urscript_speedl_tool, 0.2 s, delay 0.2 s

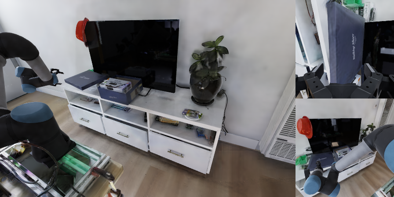R -771 480 1180, 53 51 68, 31 -86 40, 81. Camera 698, -3 52 85, 100 6 0

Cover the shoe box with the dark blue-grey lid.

speedl(in_tool([-0.005, -0.059, 0.075, -0.42, 0.00, 0.00]), a=5)
rq_move(58)
